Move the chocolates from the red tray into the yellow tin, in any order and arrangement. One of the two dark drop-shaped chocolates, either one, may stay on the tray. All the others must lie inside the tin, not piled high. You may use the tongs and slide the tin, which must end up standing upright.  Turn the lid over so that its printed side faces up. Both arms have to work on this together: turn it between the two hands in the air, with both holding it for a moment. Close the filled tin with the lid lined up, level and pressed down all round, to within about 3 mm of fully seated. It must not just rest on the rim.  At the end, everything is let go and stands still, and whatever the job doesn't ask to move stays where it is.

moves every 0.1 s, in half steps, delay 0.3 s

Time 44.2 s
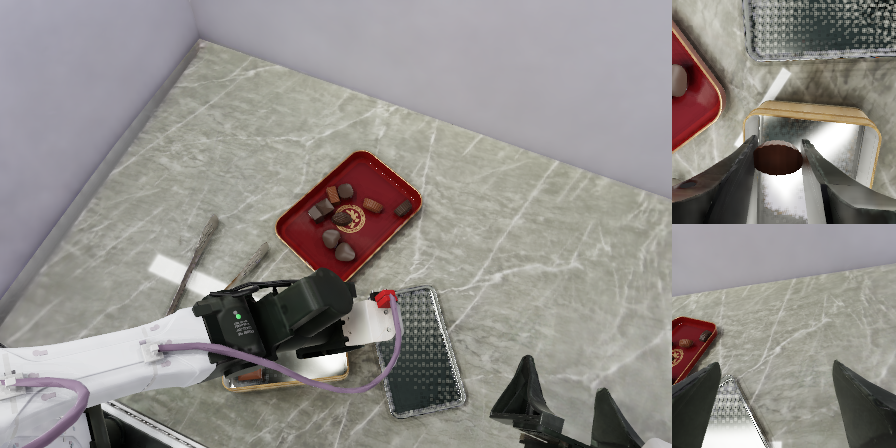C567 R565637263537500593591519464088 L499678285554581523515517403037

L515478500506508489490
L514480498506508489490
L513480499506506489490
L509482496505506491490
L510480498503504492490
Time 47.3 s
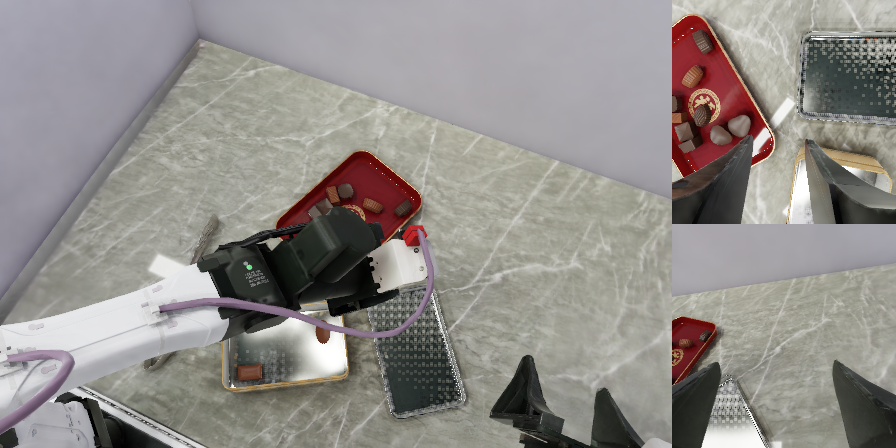C567 R565637263537500593591519464088 L516660305562573530528515405044

L498572642470462512500
L485588628472464511500
L479604578475476514500
L483608539481488516500
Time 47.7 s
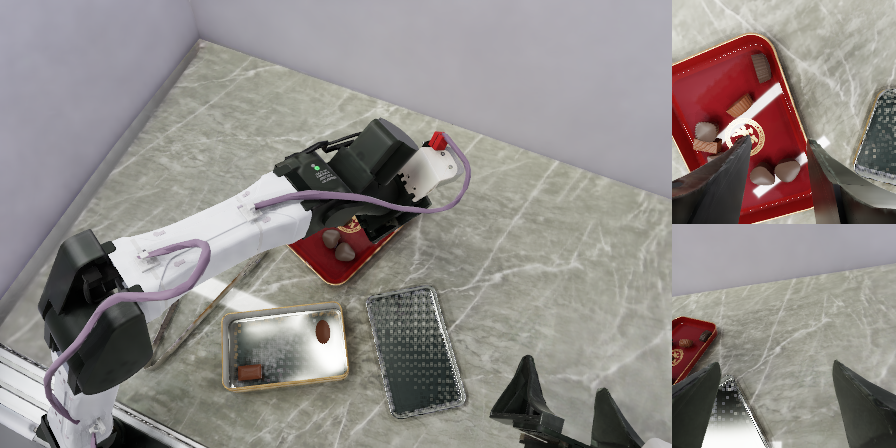C567 R565637263537500593591519464088 L522667330553579532544507410047

L486582504484496514500
L494552496489498510500
L496528495492498506500
L498520496494498505500
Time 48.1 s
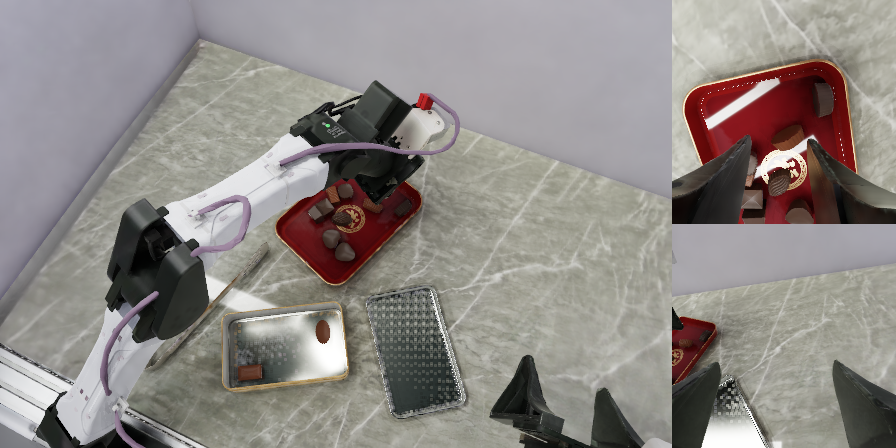C567 R565637263537500593591519464088 L521678345546583532554503416047

L495528494494498505500
L492532493492498506500
L492534493492498506500
L492532493492498506500
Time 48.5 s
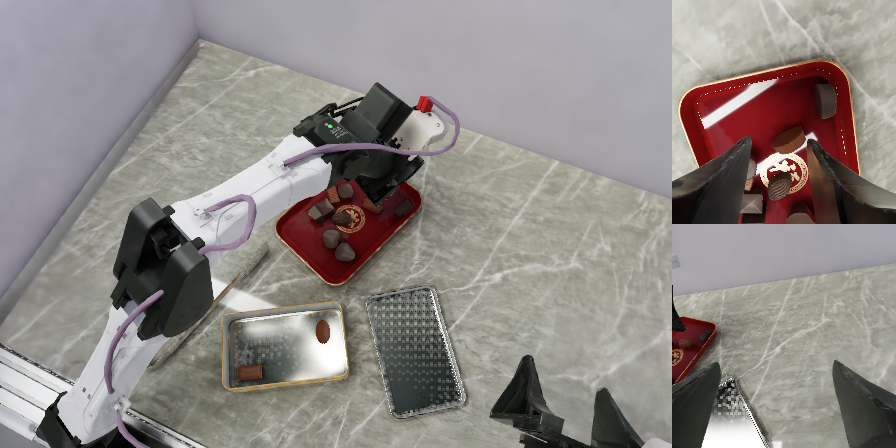C567 R565637263537500593591519464088 L521678346546583532554503416047

L495520494495498504500
hold
L503490501
L502488504
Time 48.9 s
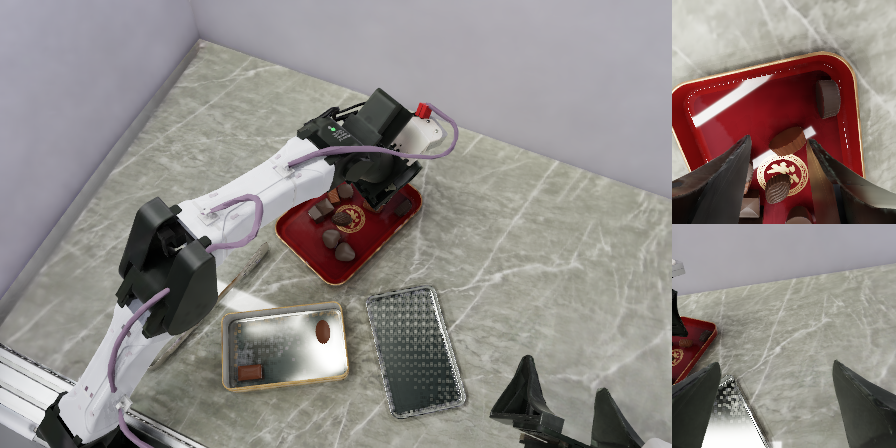C567 R565637263537500593591519464088 L520683345543585529554501416047

L502488504
L502488504
L502490504
L502490504
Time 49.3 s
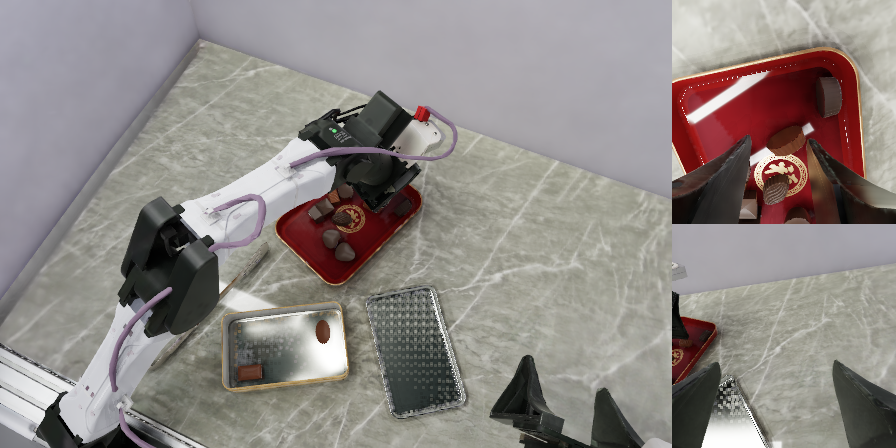C567 R565637263537500593591519464088 L520684344542586529555501416047

L502490504
L502490504
L502490504
L501508502500500500508
L498526501497500503507
L497538499495500504505
L497550497494500507500
L496562495491500509500
L493574494490500511500
L492578493490500511500
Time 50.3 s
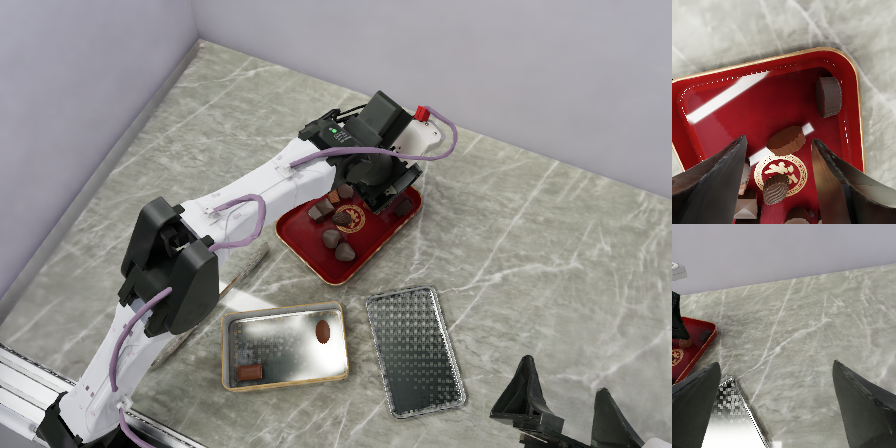C567 R565637263537500593591519464088 L520684344542586529555501416054

L491574491490500511500
L492558493493500508470
L493546494494500507470
L493540494494500507479
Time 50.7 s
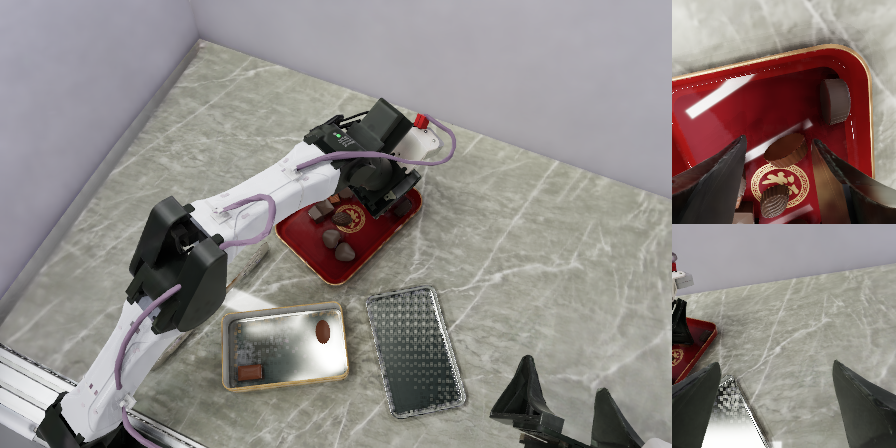C567 R565637263537500593591519464088 L519690344540588526555500416054

L493538494494500507500
L494538496494500507500
L494538496494500507500
L494534496495500504500
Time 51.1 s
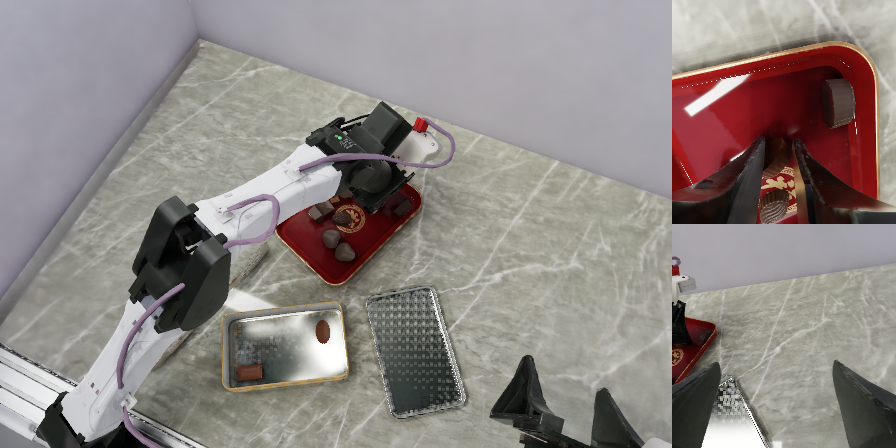C567 R565637263537500593591519464088 L519691344539588526555500416025

L496458502505496496500
L504384509515490484500
L489354463508468485500
L476328419503446488500
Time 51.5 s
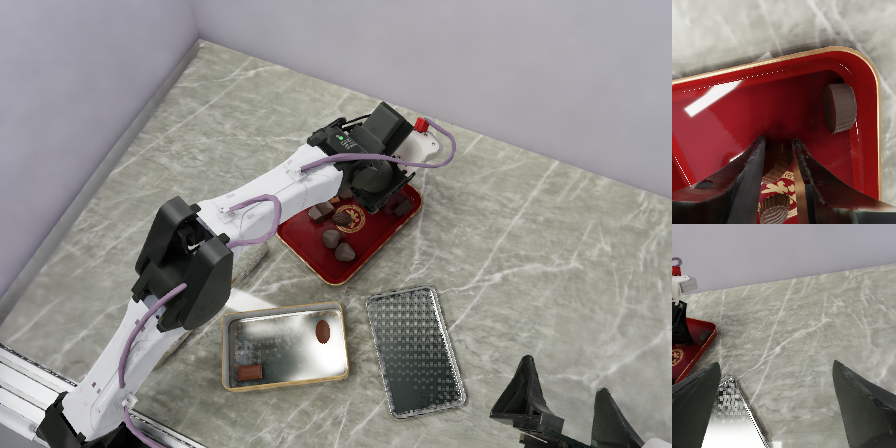C567 R565637263537500593591519464088 L519692344540588526555500416025

L455324371499428487500
L451338346497418488500
L422386336495412489500
L401424343495406494500
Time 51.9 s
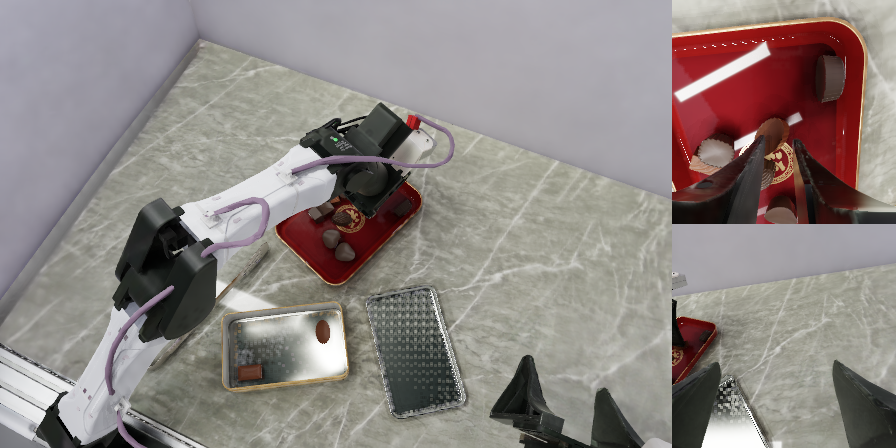C567 R565637263537500593591519464088 L516684337535589529566499425025

L375456355499404494500
L367462365506404493500
L353472383515408489500
L347480394521412488500
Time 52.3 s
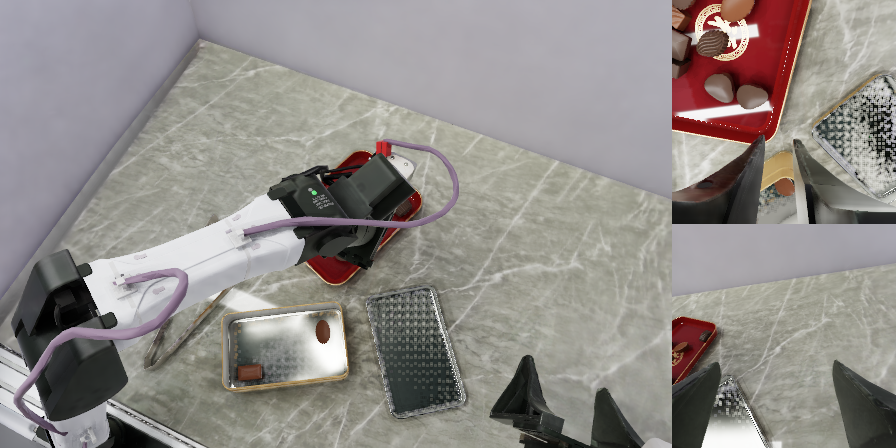C567 R565637263537500593591519464088 L507669310524590536588496453025

L352500414524424491500
L362516432523436494500
L400536460515456504500
L431546479507474515500
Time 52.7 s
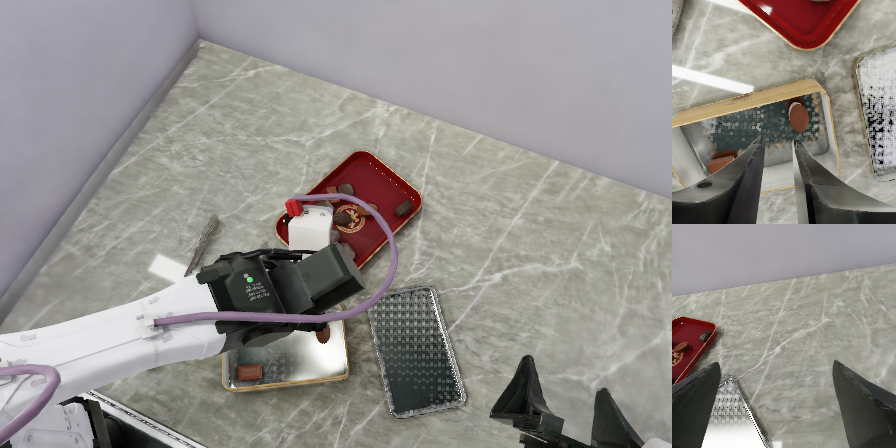C567 R565637263537500593591519464088 L486669289508589545599496490025

L463530497504486514500
L475516503505492511500
L478506504506494508500
L479498503507496506500
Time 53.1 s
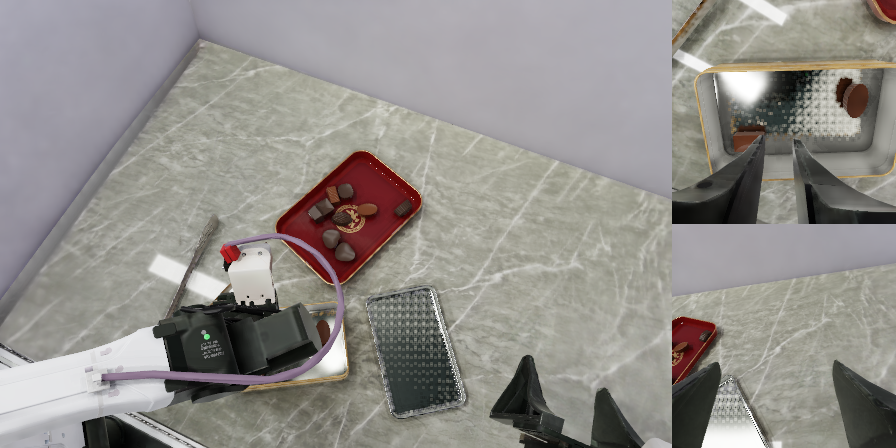C567 R565637263537500593591519464088 L473675280497587548600498509025

L478498504507498506500
L478498504507498506500
L479498503505498506500
L488494503
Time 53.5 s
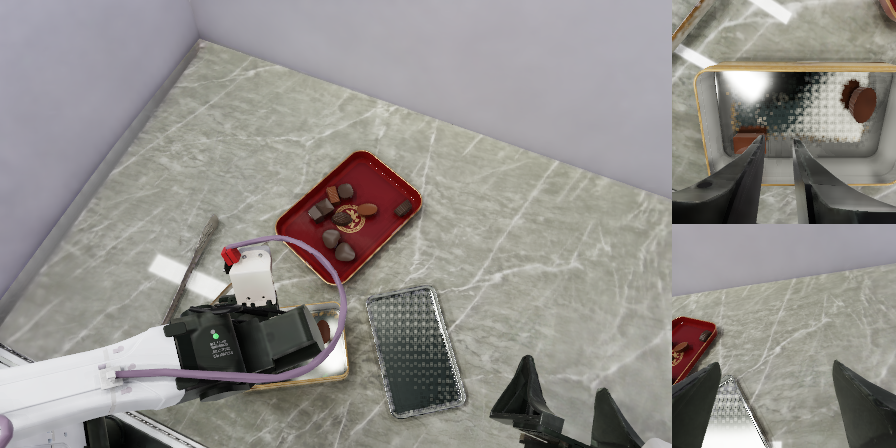C567 R565637263537500593591519464088 L472676280496587548599499511025

L495492503
L496492502
L499492498
L500494500
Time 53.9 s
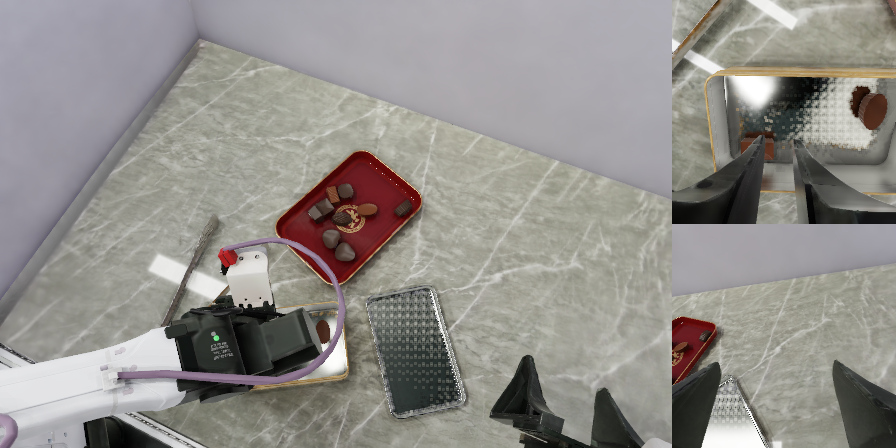C567 R565637263537500593591519464088 L470677281493586550599502512025

hold
hold
hold
L522468501495522494500
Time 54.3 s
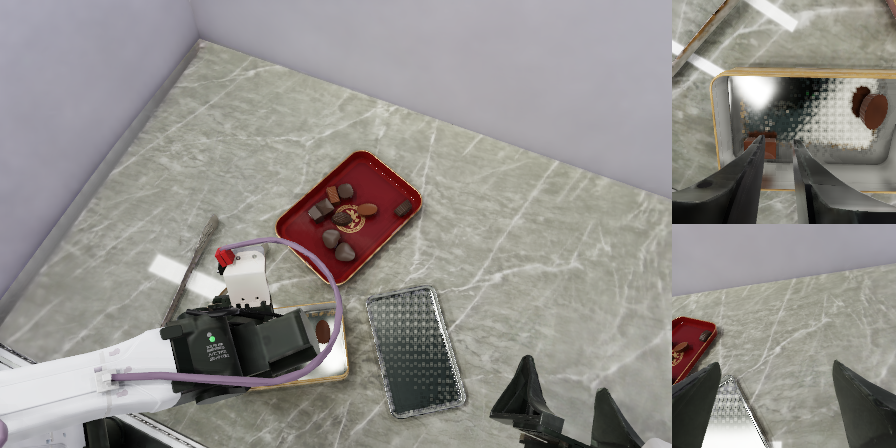C567 R565637263537500593591519464088 L470676281493586551599501512025

L543434502490542487500
L576432516478572495500
L600444531468592506500
L609472549467604515500
L608500556470612521500
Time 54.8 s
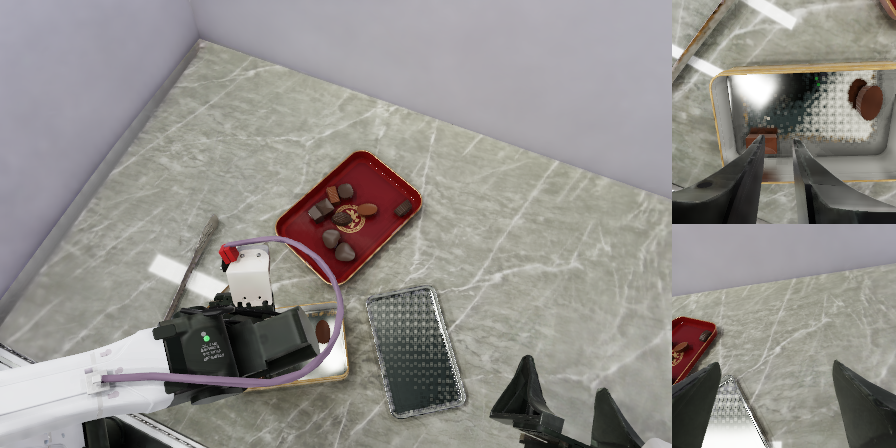C567 R565637263537500593591519464088 L472672281498587550600500503025

L600510564475616514507
L602502576480618505507
L602502592489618494507
L602508601493620490500
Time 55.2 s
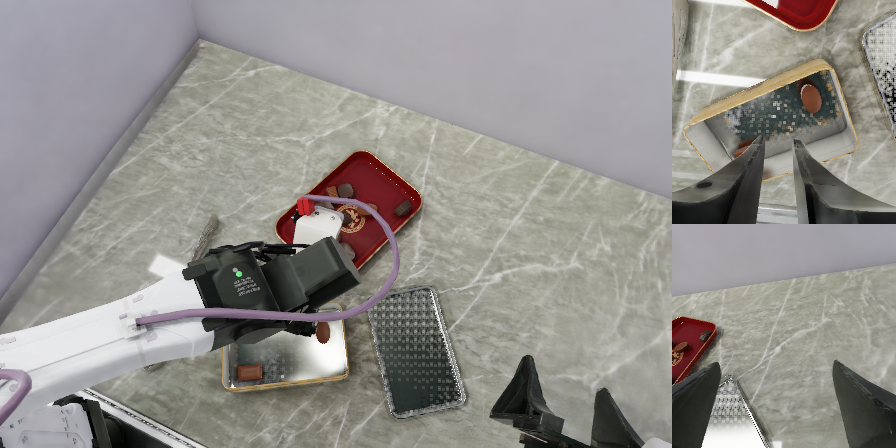C567 R565637263537500593591519464088 L488665290512592537593503463026

L593520607500620485505
L592526614506620480500
L585534617513618476500
L583538622518616472500
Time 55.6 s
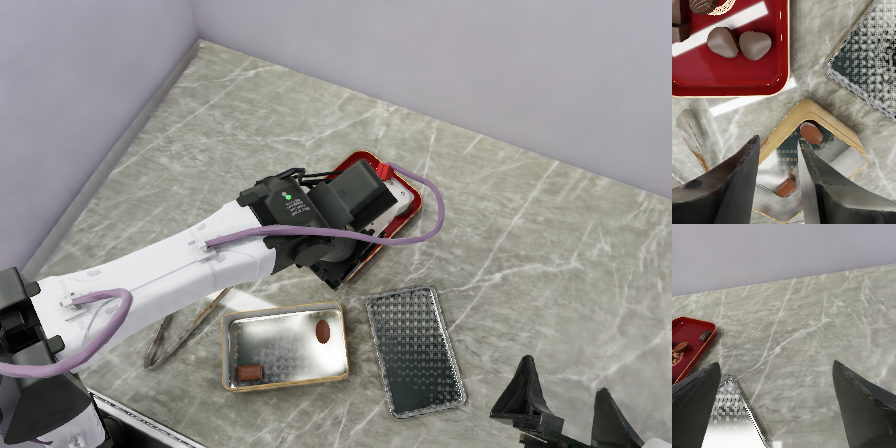C567 R565637263537500593591519464088 L501664306526594523565501424033

L572546617520604471500
L566552613520594471500
L543570573509564481500
L531582538498538490500
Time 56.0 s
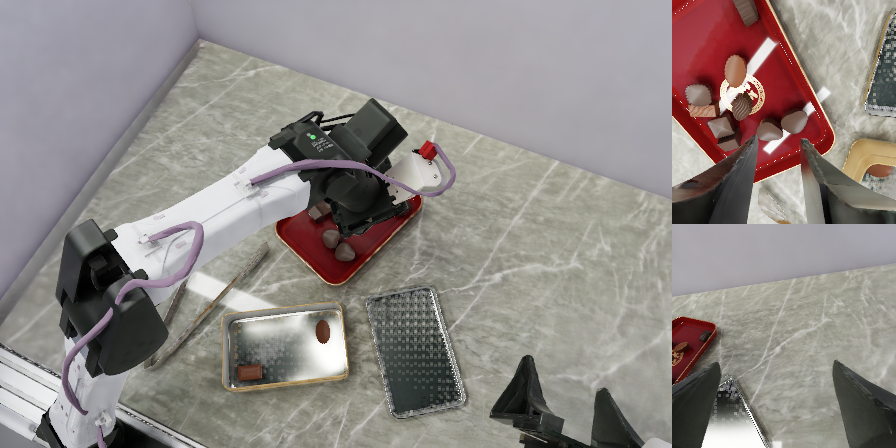C567 R565637263537500593591519464088 L513670329543590511517504401036

L520564506493522494500
L526536499494516492500
L526512499496514486500
L528500498498512486500
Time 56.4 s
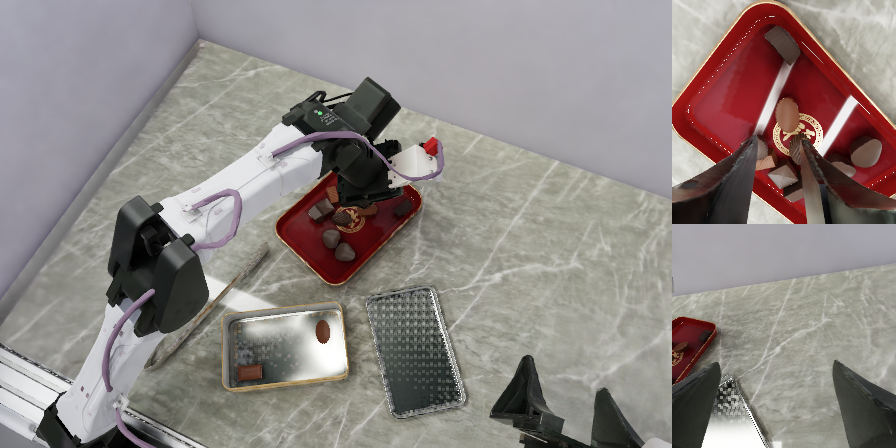C567 R565637263537500593591519464088 L514680338546589505498507400036

L527504496496512486500
L525504497496512486500
L523504498496510486500
L520504500498508490500
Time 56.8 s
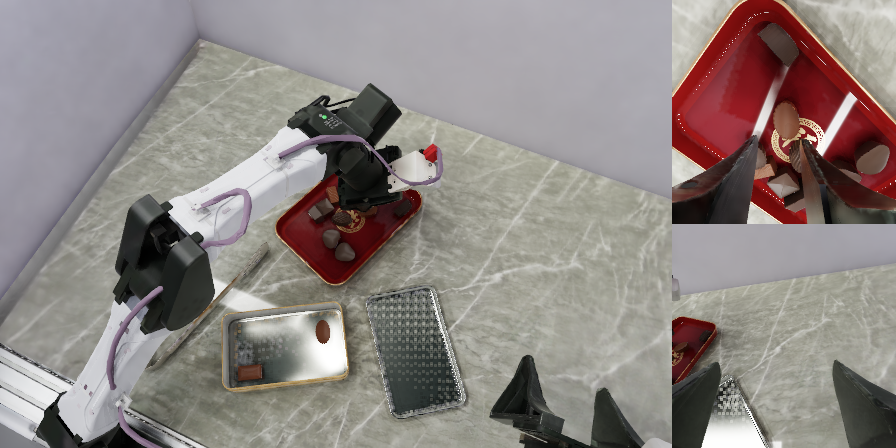C567 R565637263537500593591519464088 L514682338545589504496507400036

L513504500498504492500
L508502503
hold
hold
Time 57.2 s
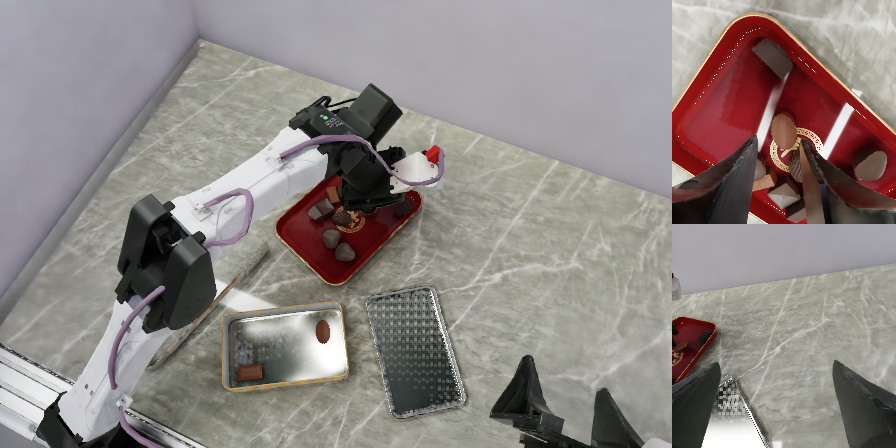C567 R565637263537500593591519464088 L517682338549587501492505400036

L496502500
L494504501
L494504501
L493504499
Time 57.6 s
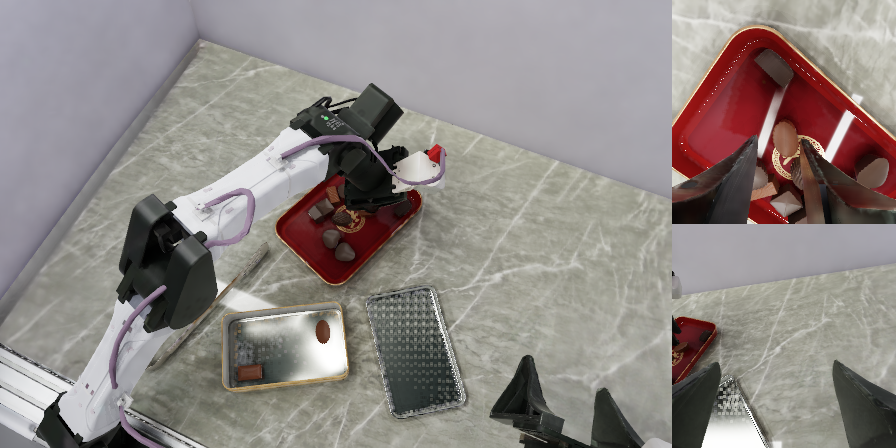C567 R565637263537500593591519464088 L518682338552586500491506401036

L493504499
L493504499
L496500500
hold
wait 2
